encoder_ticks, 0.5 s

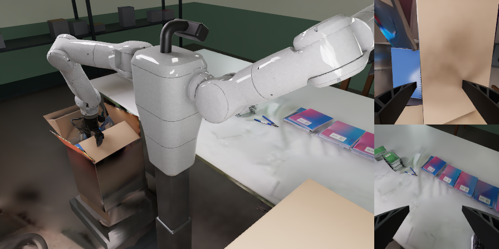R joints 88 -37 -85 -86 88 47 50, 459 -369 449, 50 31 -81, 52 -85 0, 89. L joints 7 37 55 -90 -58 23 -14, -71 593 -67, -2 10 -99, 12 -99 -10, 90. Camera -534 -645 779, 58 63 -52, 74 -68 0
3047,1628,1082,1064,3045,2584,2612,89,2123,2464,2671,1028,1393,2315,1891,90

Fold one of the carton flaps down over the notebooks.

3047,1628,1082,1064,3045,2584,2612,90,2084,2448,2719,1076,1391,2282,1874,90
